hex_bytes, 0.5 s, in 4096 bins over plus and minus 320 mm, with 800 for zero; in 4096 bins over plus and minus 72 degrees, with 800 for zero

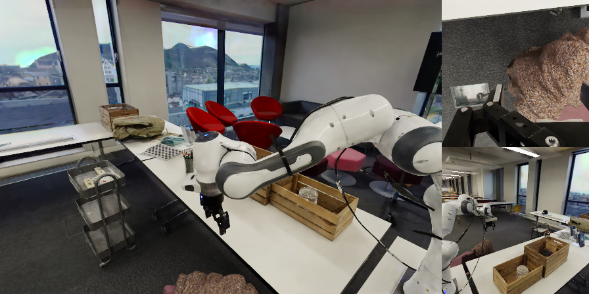R -14 523 591, 6 99 12, 56 6 -83, 88. Camera 751, 0 36 93, 100 -1 0

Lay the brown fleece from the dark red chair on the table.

52FA3F80B8188445D4000
